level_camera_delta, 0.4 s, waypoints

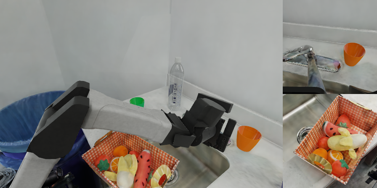R 230 407 409, 66 39 64, 70 0 -71, 74. Camera 515, -2 49 87, 100 4 0

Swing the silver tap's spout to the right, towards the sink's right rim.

R537504491505487496500
